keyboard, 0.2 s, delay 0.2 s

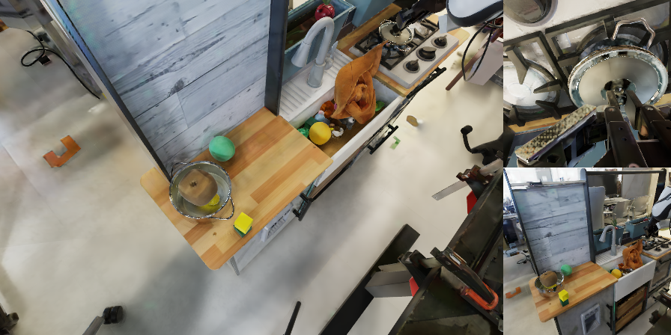R 436 528 722, -17 92 36, -90 0 -43, 15. Camera 616, 0 90 45, 100 0 0

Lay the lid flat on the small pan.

> a1 z16
